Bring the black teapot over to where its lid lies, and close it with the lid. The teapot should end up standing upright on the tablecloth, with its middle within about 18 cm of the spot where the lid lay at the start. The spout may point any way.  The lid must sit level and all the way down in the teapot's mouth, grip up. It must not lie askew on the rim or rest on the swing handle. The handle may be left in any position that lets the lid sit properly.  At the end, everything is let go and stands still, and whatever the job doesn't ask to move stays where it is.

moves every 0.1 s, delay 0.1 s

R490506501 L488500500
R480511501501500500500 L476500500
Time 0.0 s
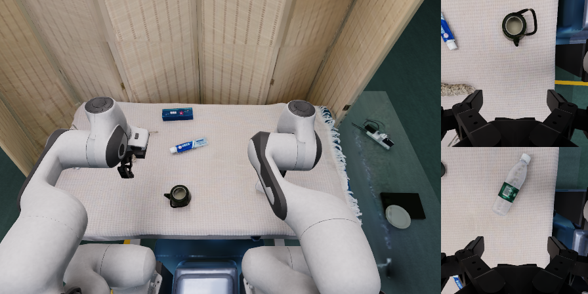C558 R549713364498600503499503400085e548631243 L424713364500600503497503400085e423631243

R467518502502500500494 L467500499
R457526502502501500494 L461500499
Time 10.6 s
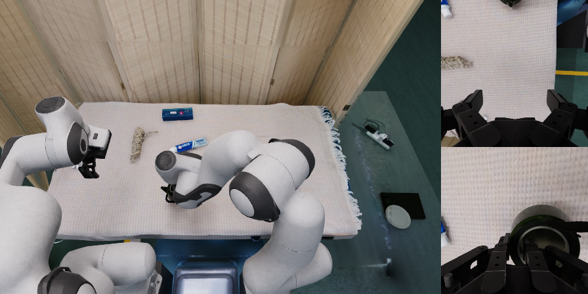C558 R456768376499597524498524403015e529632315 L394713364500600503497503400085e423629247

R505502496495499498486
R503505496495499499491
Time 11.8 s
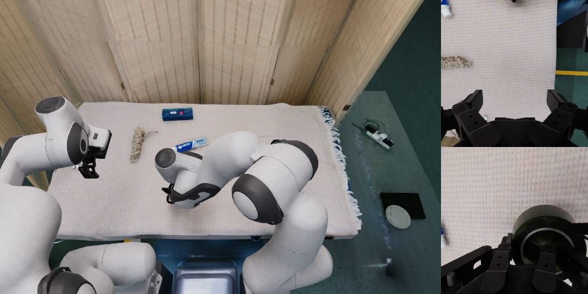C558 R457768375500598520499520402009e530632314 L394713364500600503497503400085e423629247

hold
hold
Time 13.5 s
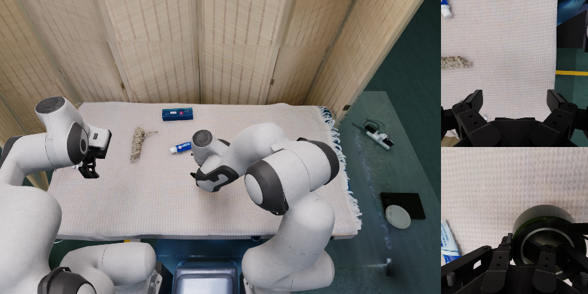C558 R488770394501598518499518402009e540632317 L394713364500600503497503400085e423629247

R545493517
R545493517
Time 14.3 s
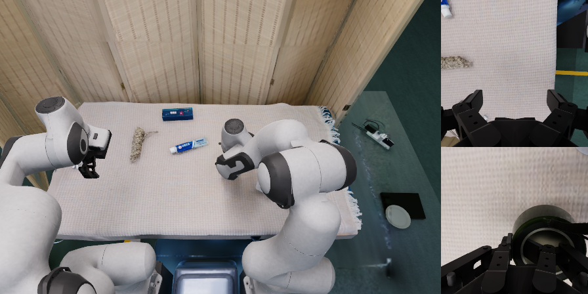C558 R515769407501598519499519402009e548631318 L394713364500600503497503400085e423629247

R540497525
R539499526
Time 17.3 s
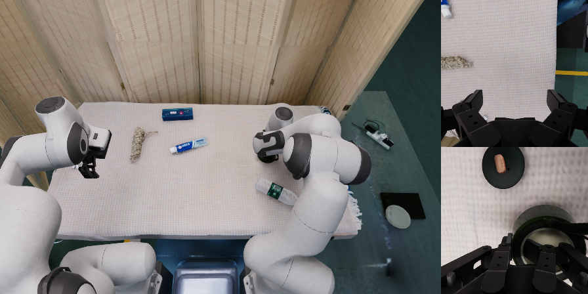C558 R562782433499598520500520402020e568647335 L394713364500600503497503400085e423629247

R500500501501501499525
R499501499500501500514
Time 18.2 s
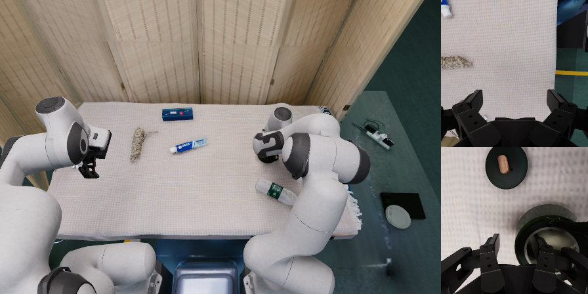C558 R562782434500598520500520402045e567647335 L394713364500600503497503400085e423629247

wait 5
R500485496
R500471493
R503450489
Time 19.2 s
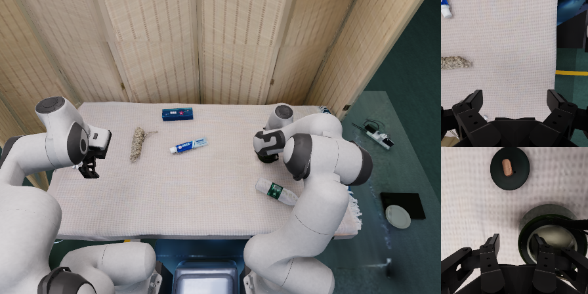C558 R563777435500598521499521402045e568645332 L394713364500600503497503400085e423629247

R531458494492492499495
R538477500490489499495
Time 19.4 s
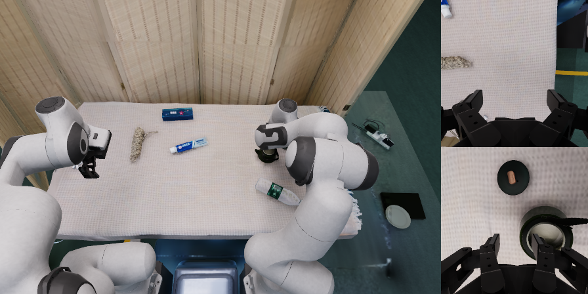C558 R566768433501598520500520402042e567640328 L394713364500600503497503400085e423629247

R538497509490488501494
R533507515490489503494
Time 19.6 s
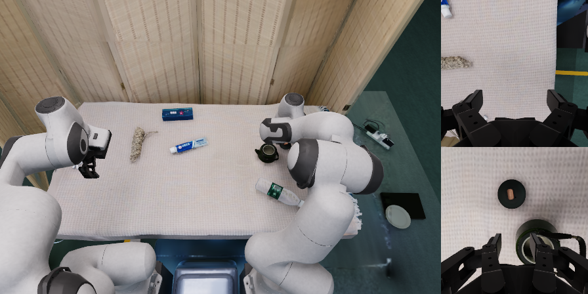C558 R573764432503599515505515401040e568639325 L394713364500600503497503400085e423629247

R526513519491490504494
R519515520492491504500
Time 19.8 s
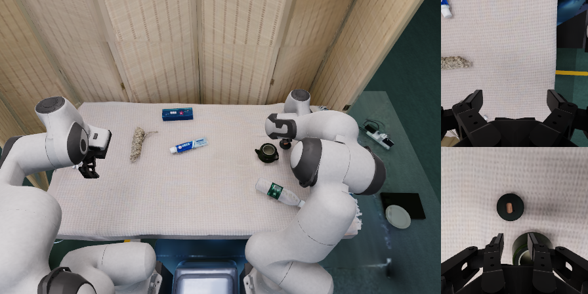C558 R579764433504599510509510401034e570641327 L394713364500600503497503400085e423629247

R511512517494493504500
R507511514495493503500
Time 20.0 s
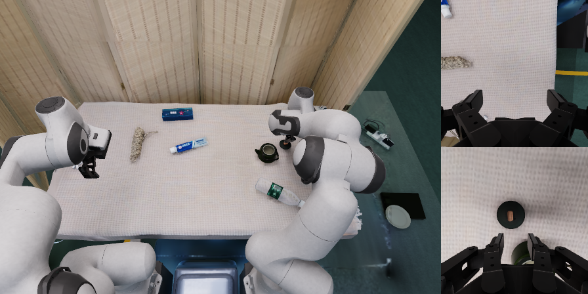C558 R583766435503600507512506401034e573644329 L394713364500600503497503400085e423629247

R505510511496494503500
R505508509496494502500
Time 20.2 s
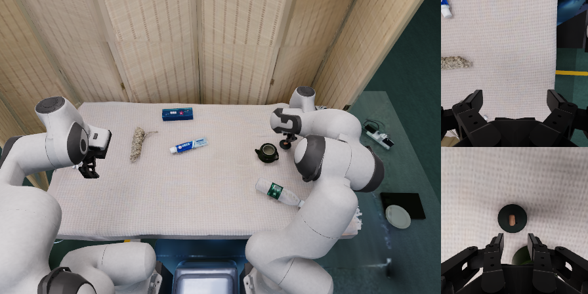C558 R584768436502600505514504401034e574646331 L394713364500600503497503400085e423629247

R505508509497494502500
R505507508497494501500
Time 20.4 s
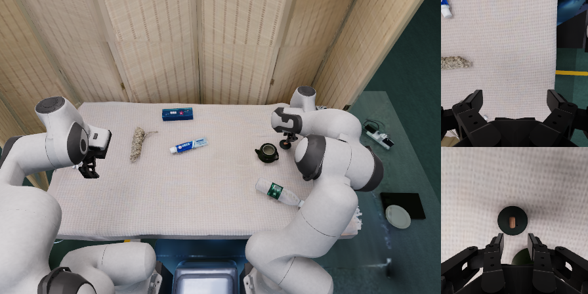C558 R585770436501600503515503401034e575648332 L394713364500600503497503400085e423629247

R505507508497494501500
R505507508497495501500
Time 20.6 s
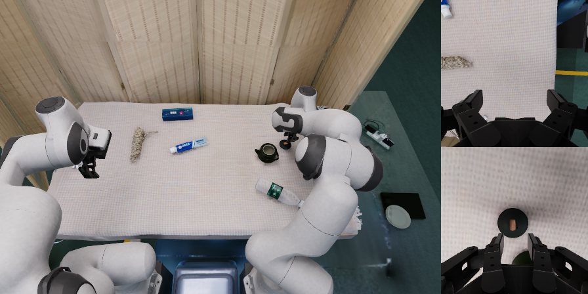C558 R586771437501600502517502401034e576649333 L394713364500600503497503400085e423629247

R504506508497495501500
R503504508497495501500
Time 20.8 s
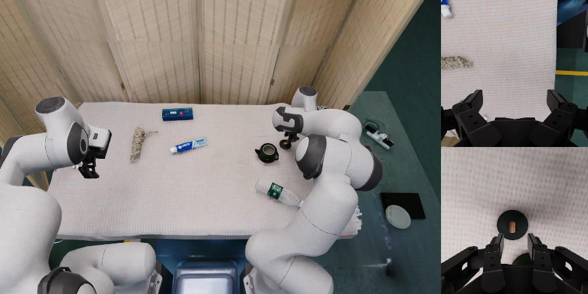C558 R587772437500600501518501402034e576650334 L394713364500600503497503400085e423629247

R501502507498495500500
R500500506498496500500
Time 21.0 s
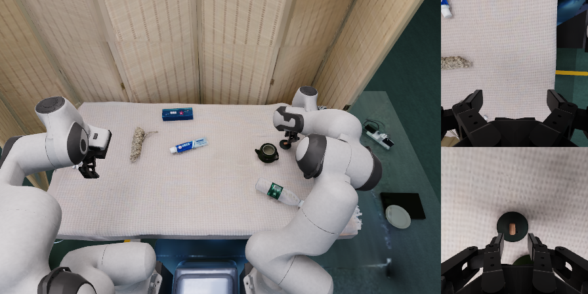C558 R588773437500600501518501402034e577651335 L394713364500600503497503400085e423629247

R499499506499496500500
R499499505499496500500
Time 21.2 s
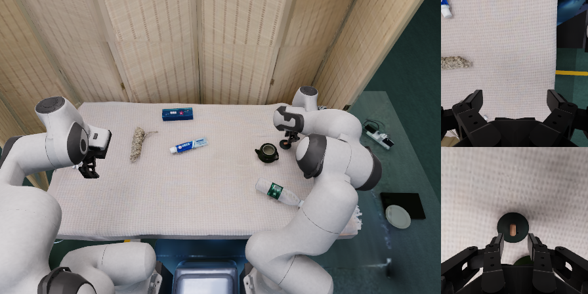C558 R588773438500600500518500402034e577651335 L394713364500600503497503400085e423629247

R499499505499496500500
R499500505499497500500
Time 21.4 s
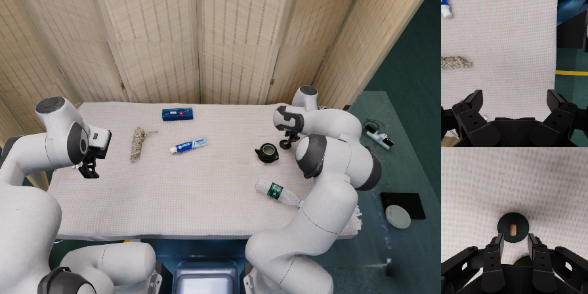C558 R588773438500600500520500402034e577651335 L394713364500600503497503400085e423629247

R499500504
R499501502
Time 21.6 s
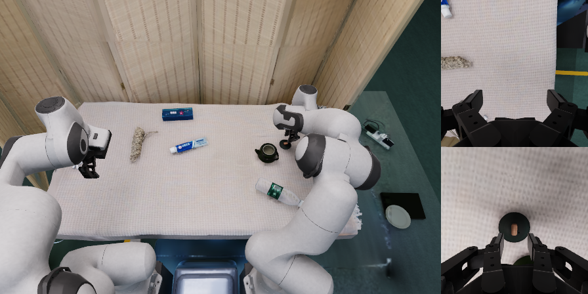C558 R588773438500600500521500402034e577652336 L394713364500600503497503400085e423629247

hold
hold
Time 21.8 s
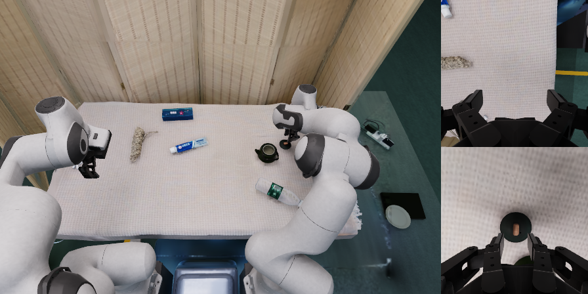C558 R587773439500600499522499402034e577652336 L394713364500600503497503400085e423629247

hold
hold
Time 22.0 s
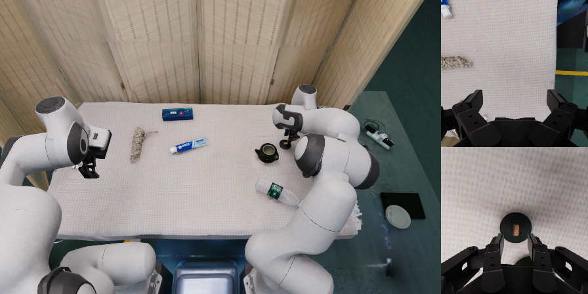C558 R588773439500600499522499402034e577652336 L394713364500600503497503400085e423629247

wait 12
R499510499
R499522500
R499530500
R500536501
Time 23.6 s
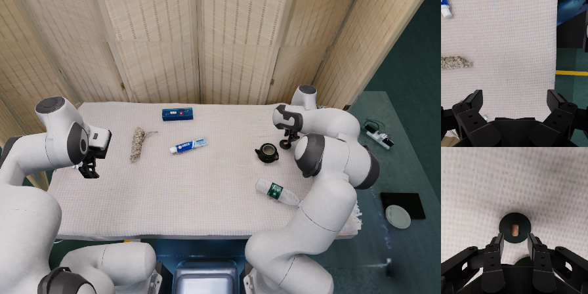C558 R588774439500600499522499402034e577653337 L394713364500600503497503400085e423629247

R500532502
R500525503
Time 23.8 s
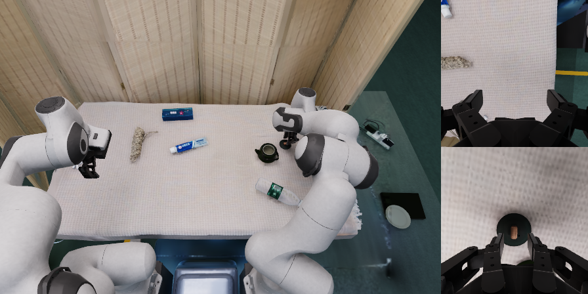C558 R587779438499600498521499402034e578655338 L394713364500600503497503400085e423629247

R501516504501500499492
R501509505501500498492
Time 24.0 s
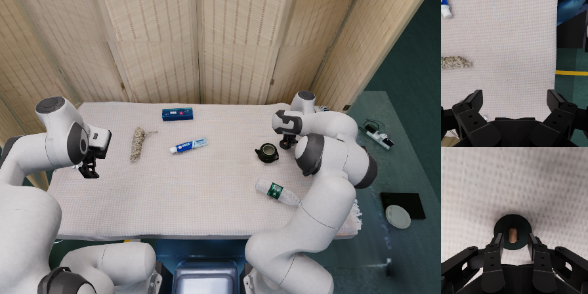C558 R587782438498600498521499402033e578656339 L394713364500600503497503400085e423629247

R502505506501500498492
R502504506
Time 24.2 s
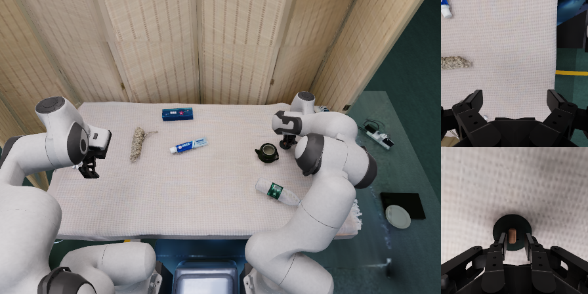C558 R587783437498600498521498402026e578656339 L394713364500600503497503400085e423629247

R502504506
R502505506
R502505505
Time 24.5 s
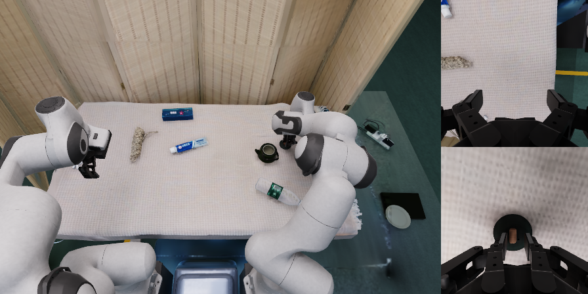C558 R587783438498600498521499402025e578656339 L394713364500600503497503400085e423629247

R502505504
R502504503
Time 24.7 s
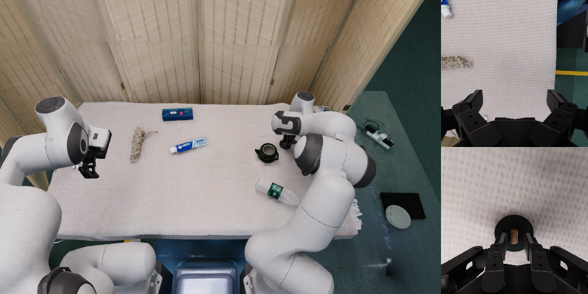C558 R587783438499600499522499402025e578657339 L394713364500600503497503400085e423629247

R502503502
R502501501501500499475
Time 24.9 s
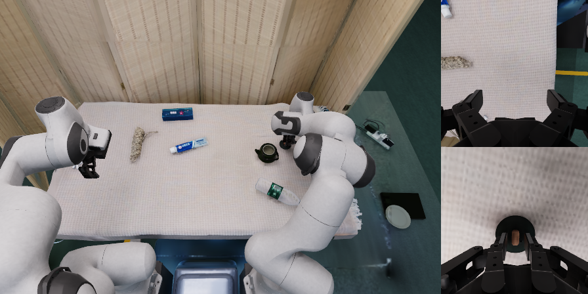C558 R587784439499600499522499402025e578657340 L394713364500600503497503400085e423629247

R501500501500500499475
R500499500500500500477
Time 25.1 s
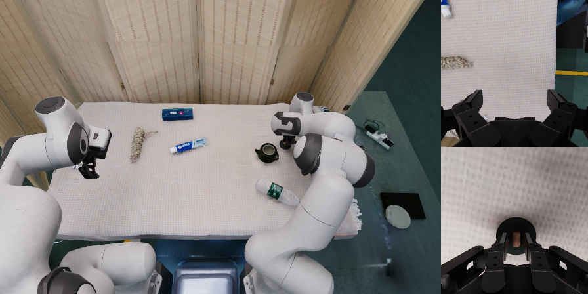C558 R588784439500600499522499402010e578658340 L394713364500600503497503400085e423629247

R500499499500500500490
R500499498500500500490
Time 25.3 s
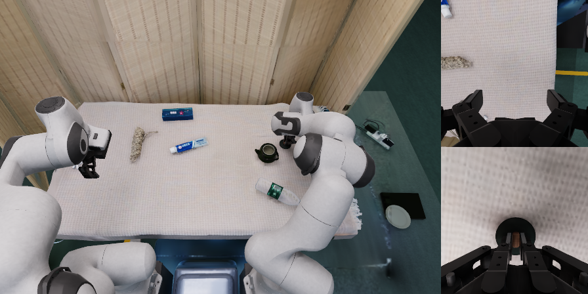C558 R588784439500600499522499402010e578658340 L394713364500600503497503400085e423629247

R500499498500500500490
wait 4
R499486498
R499473498
R499453498
R498436497
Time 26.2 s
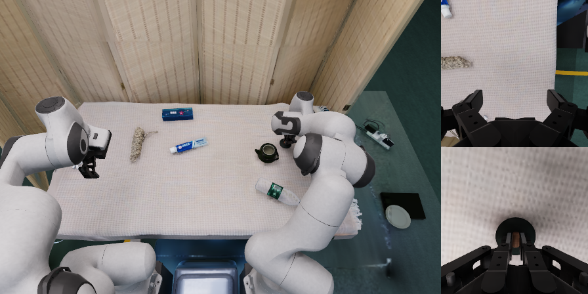C558 R588781440501600500522500402010e577656339 L394713364500600503497503400085e423629247

R486431488
R474434479
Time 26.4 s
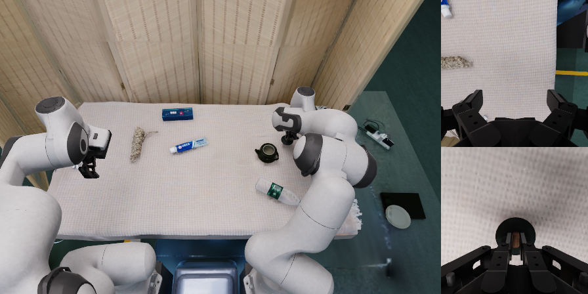C558 R589774441502600501522500402010e576653337 L394713364500600503497503400085e423629247

R461455470498500503490
R453476461498500504490
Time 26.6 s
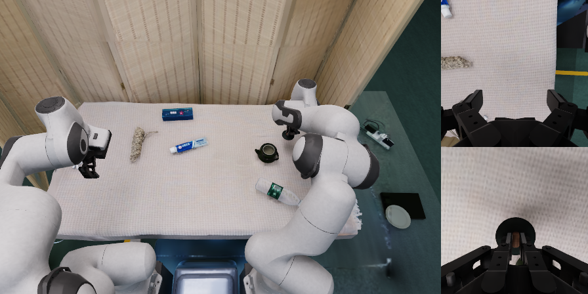C558 R586764441503600501522501402010e574648334 L394713364500600503497503400085e423629247

R454492459498501504490
R458500462498501504490
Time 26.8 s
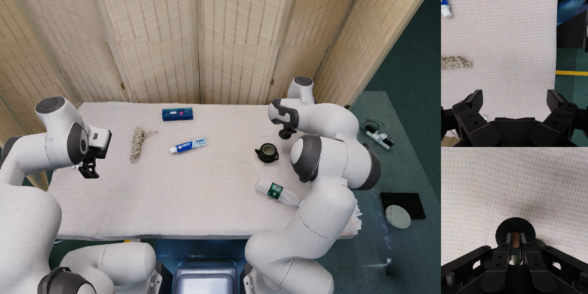C558 R580761437503600501523500403010e571644330 L394713364500600503497503400085e423629247

R465501468499501503490
R470499474500501503490
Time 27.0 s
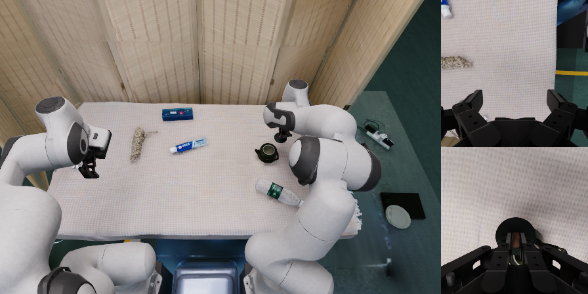C558 R575761432502600499523499403010e569642328 L394713364500600503497503400085e423629247

R474496479500502503490
R477495482500502503490
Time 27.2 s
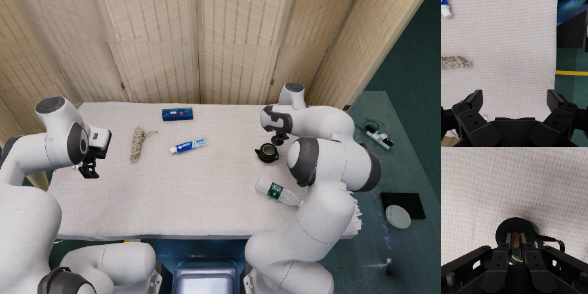C558 R570762429502600499523499403010e568640327 L394713364500600503497503400085e423629247

R482494485
R484494487
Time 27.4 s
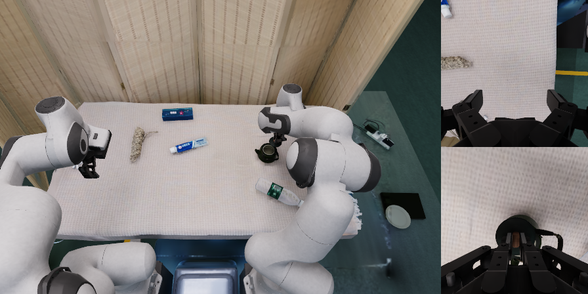C558 R569762428502600499523498403010e567639326 L394713364500600503497503400085e423629247

R485495488
R484495488
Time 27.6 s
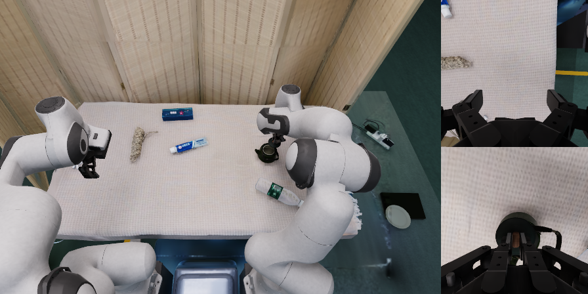C558 R568762427502600499523498403010e566639326 L394713364500600503497503400085e423629247

R483495488
R483495487
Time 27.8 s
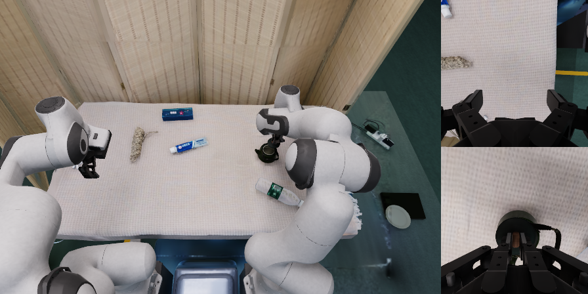C558 R567763426502600499522498403010e566638325 L394713364500600503497503400085e423629247

R485494488
R488494490
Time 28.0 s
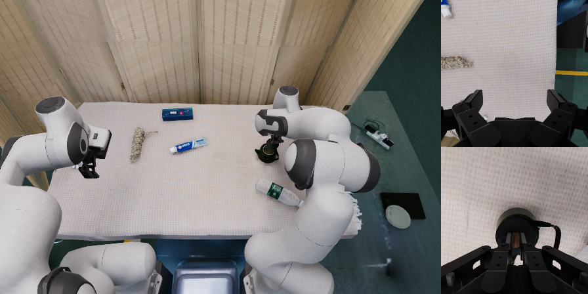C558 R565763426502600499522498403010e566638325 L394713364500600503497503400085e423629247

R490494491
R491494492
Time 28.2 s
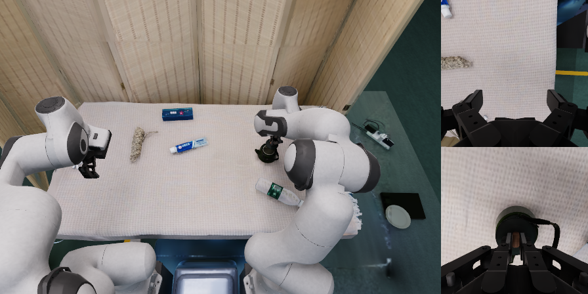C558 R565763425502600499523498403010e565638325 L394713364500600503497503400085e423629247

R491494493
R491495493
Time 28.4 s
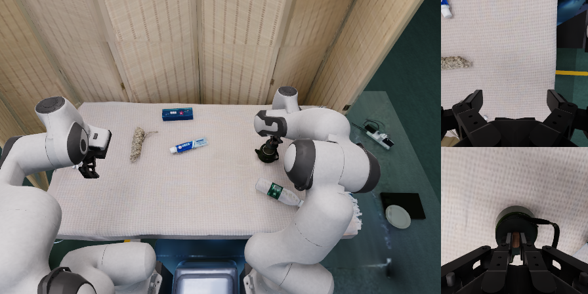C558 R565762425502600499522498403010e565638324 L394713364500600503497503400085e423629247

R493495494
R496496495
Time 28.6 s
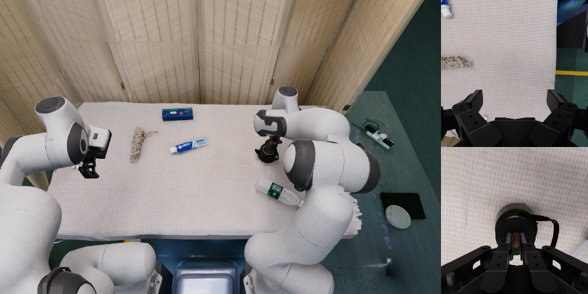C558 R563762424500600499521499402010e565637324 L394713364500600503497503400085e423629247

R498497497
hold
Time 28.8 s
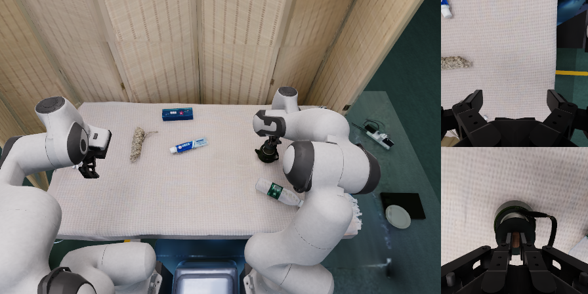C558 R563761423500600499520499402010e564636323 L394713364500600503497503400085e423629247

hold
R501502502
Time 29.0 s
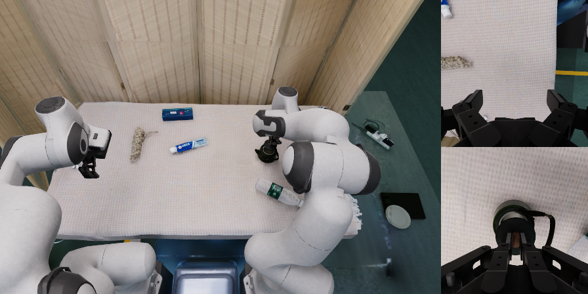C558 R562761423500600499520499402010e563636322 L394713364500600503497503400085e423629247

R501502502
R501502502
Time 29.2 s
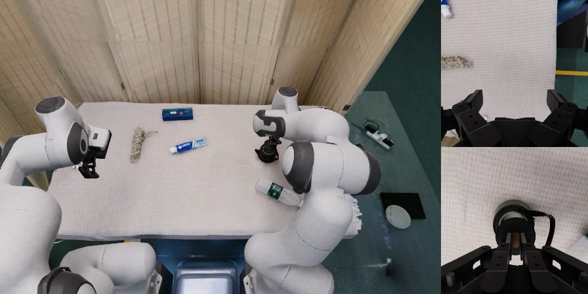C558 R562761423500600499521499402010e563636322 L394713364500600503497503400085e423629247

R501502502
R501502502
